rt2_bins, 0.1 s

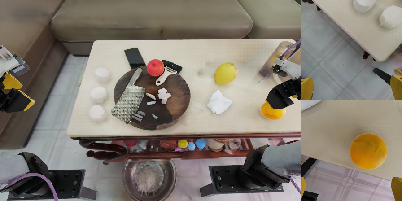R 211 -450 136, 15 1 -99, 33 -94 4, 92. L 225 371 173, 34 -34 -88, -71 -70 0, 85. Camera -77 -4 549, 58 -2 -82, -3 -100 1

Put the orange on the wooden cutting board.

0 124 122 123 129 131 122 1 128 128 128 128 128 128 20
